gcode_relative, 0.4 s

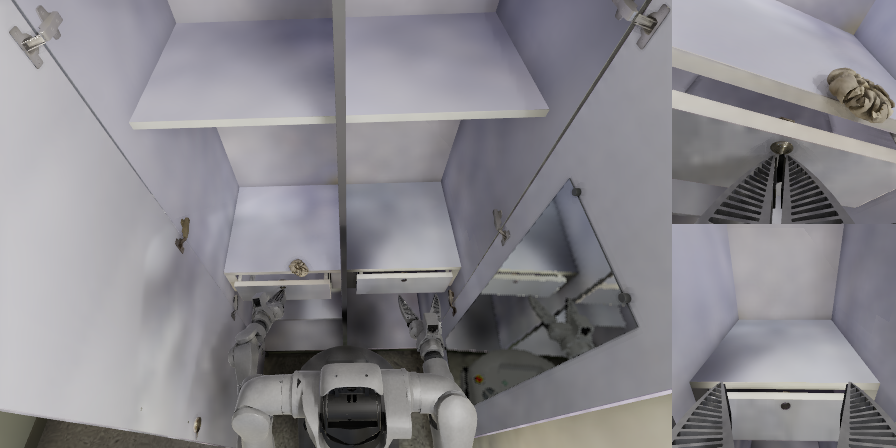R 363 -254 163, 94 1 -34, 1 -100 1, 119. L 482 277 -49, 79 -20 -57, 1 -94 34, 7. Camera -144 10 1375, 57 2 -82, -1 -100 -3

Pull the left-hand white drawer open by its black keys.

T2 G91 G1 X-96.7 Y-0.4 Z0.0 A0.0 B0.0 C0.0 S0.0
